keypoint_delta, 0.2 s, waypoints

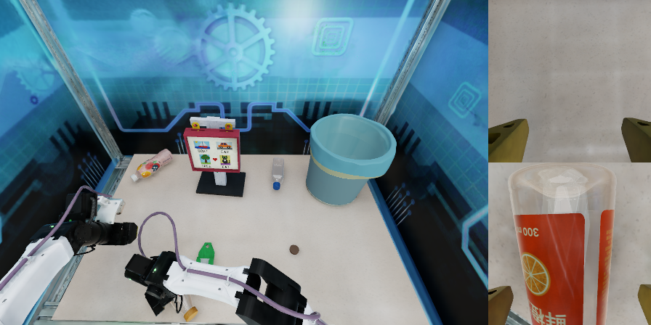R -212 765 211, -13 98 17, 75 -2 66, 92. L -398 674 350, 1 87 49, 100 0 -2, 70. Camera 807, -1 72 69, 100 1 0

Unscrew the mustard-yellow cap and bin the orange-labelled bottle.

R496513501494498498501500504 L500500500496500500505500500
